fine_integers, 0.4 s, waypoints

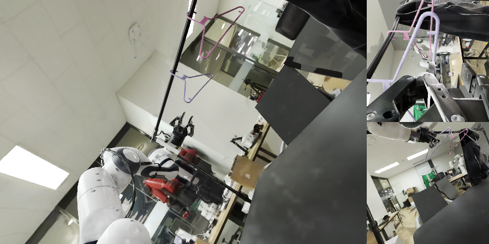R 698 158 548, 33 -95 1, 1 0 -100, 39. Camera -60 -582 365, 68 71 17, 47 -24 -85
69817,15845,54799,-3274,20306,-20415,3936

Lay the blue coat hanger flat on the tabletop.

72521,5685,55968,-3104,20427,-20377,3956
